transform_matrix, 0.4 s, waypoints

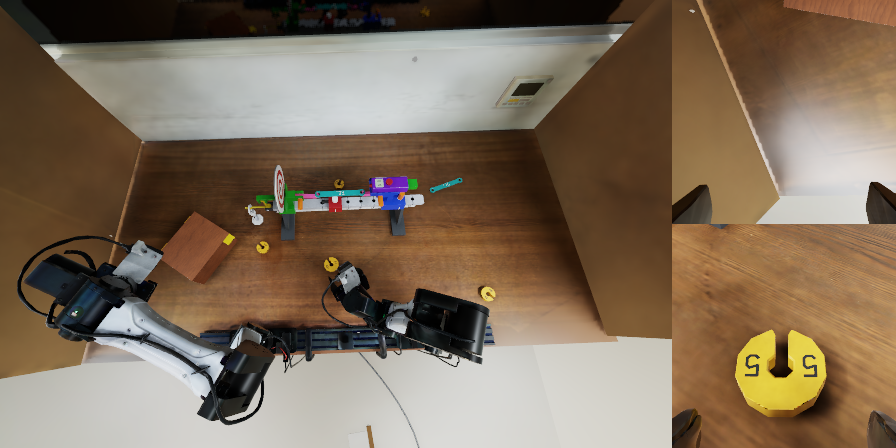R 191 12 37, 74 46 -50, 53 -85 0, 67. L 140 496 291, 26 47 -84, -35 -77 -54, 62. Camera 40 22 909, 35 0 -94, -3 -100 -1
right matrix: 0.422 0.529 0.736 0.191 0.264 -0.849 0.459 0.012 0.867 0.000 -0.498 0.037; gripper: 0.067
left matrix: 0.901 -0.350 0.258 0.140 -0.433 -0.768 0.472 0.496 0.033 -0.537 -0.843 0.291; gripper: 0.062

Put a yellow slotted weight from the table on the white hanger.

right matrix: 0.421 0.555 0.717 0.222 0.275 -0.832 0.483 0.035 0.865 -0.006 -0.502 0.015; gripper: 0.068
left gripper: 0.063
